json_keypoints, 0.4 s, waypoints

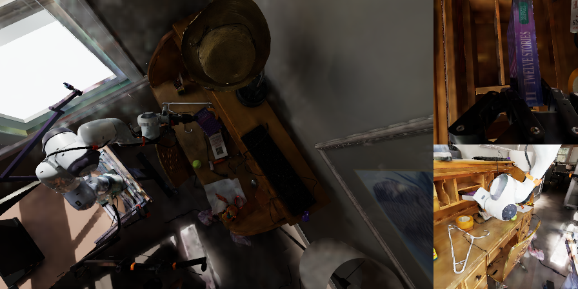R 723 -87 225, 79 -60 -13, -8 10 -99, 31. Camera 595 -426 1302, 10 12 -99, 74 -67 0
{"arm": {"points": [627.8, -15.6, 239.7, 724.9, -90.0, 250.2, 720.6, -84.9, 199.2]}}

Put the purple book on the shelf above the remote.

{"arm": {"points": [596.4, -97.4, 281.3, 702.6, -154.1, 285.1, 701.7, -153.5, 264.7]}}
